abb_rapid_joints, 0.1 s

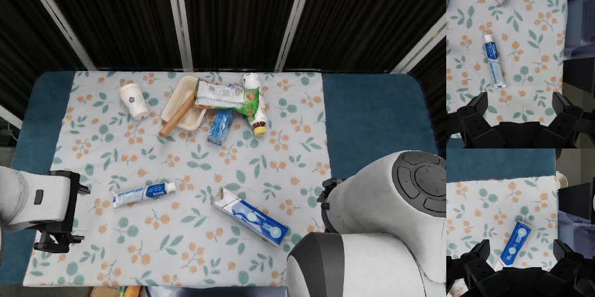R joints 0 -37 5 -156 2 118 53, 333 -224 282, -2 -2 -100, -100 8 1, 85. L joints -1 -37 8 -157 -5 120 51, 341 265 279, 2 -16 -99, -100 -5 -1, 85. Camera 269 -24 876, 35 1 -94, 2 -100 0
T_ROB_R: MoveAbsJ [-0.1,-37.0,4.6,-156.4,2.0,118.5,52.8], vmax, fine, tool0;
T_ROB_R: g_MoveTo 84.9;
T_ROB_L: MoveAbsJ [-0.9,-36.6,8.2,-156.7,-4.8,120.4,50.8], vmax, fine, tool0;
T_ROB_L: g_MoveTo 84.9;

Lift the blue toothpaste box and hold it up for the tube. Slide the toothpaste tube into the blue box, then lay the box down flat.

T_ROB_R: MoveAbsJ [0.5,-33.5,7.2,-157.2,3.8,123.2,58.1], vmax, fine, tool0;
T_ROB_L: MoveAbsJ [-2.3,-32.6,13.4,-157.6,-9.5,125.2,56.2], vmax, fine, tool0;
